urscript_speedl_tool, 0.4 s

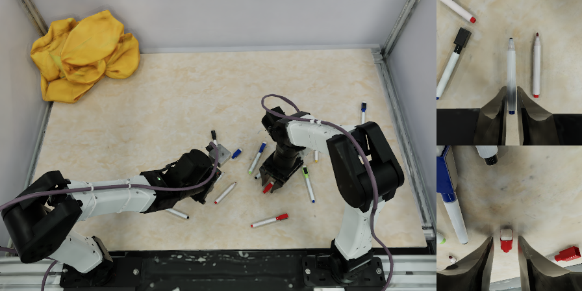R 119 960 402, -6 100 -8, 73 -1 -68, 25. L -53 920 386, 48 72 51, 73 0 -68, 8. Camera 975, -3 87 48, 100 3 0

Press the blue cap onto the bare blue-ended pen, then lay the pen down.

speedl(in_tool([-0.004, -0.034, -0.081, 0.00, 0.01, 0.00]), a=5) # right
rq_move(155) # right
speedl(in_tool([0.001, 0.001, 0.000, 0.00, 0.00, 0.00]), a=5) # left
rq_move(255) # left
